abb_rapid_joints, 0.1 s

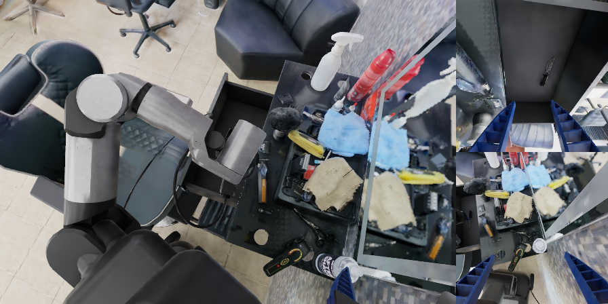R joints -56 -166 6 -115 17 -73 100, 249 -221 570, 59 6 -80, 14 -99 3, 102. L joints -118 59 -97 -114 -86 -78 -17, 384 141 250, 25 18 -95, -47 88 5, 52. Camera 169 3 985, 27 21 -94, 62 -78 0
T_ROB_R: MoveAbsJ [-56.2,-166.4,6.0,-115.2,17.2,-73.0,100.1], vmax, fine, tool0;
T_ROB_R: g_MoveTo 102.2;
T_ROB_L: MoveAbsJ [-118.3,59.2,-96.8,-114.2,-86.3,-77.7,-16.5], vmax, fine, tool0;
T_ROB_L: g_MoveTo 51.7;

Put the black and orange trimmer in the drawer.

T_ROB_L: MoveAbsJ [-119.5,54.7,-96.0,-116.1,-90.5,-76.6,-28.5], vmax, fine, tool0;
T_ROB_L: g_MoveTo 52.4;
